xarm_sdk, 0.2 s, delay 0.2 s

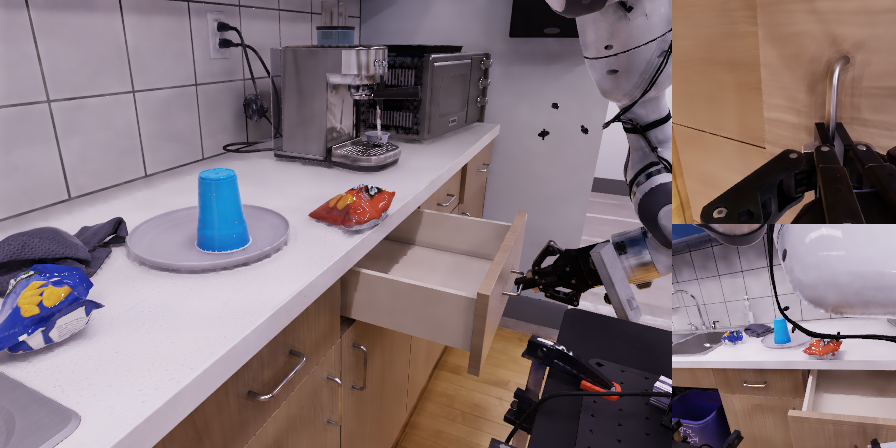R 281 -432 -119, 86 3 -50, 50 2 86, 8. Camera 177 443 317, 48 -80 -36, -86 -51 0
arm.set_servo_cartesian([280.5, -432.0, -118.6, 120.3, 0.2, 92.0])
arm.set_gripper_position(79)

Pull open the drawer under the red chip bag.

arm.set_servo_cartesian([270.5, -431.7, -122.7, 119.9, -0.2, 92.9])
arm.set_gripper_position(1)
